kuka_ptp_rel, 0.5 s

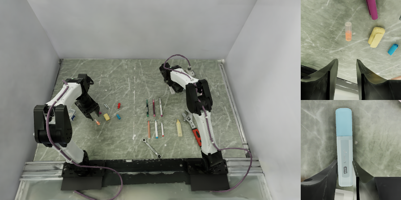R joints 21 141 112 -57 47 83, 485 -227 19, 30 -66 -69, -91 -42 0, 23. L joints -1 95 66 -62 -1 -43, 259 277 85, 0 1 -100, 66 -75 -1, 30. Camera -179 18 968, 52 -4 -85, -3 -100 3

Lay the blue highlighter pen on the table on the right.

R: PTP_REL {A1 -0.02, A2 -2.37, A3 8.69, A4 -10.96, A5 -0.02, A6 0.02}
R: GRIP(0.0)
L: GRIP(31.5)
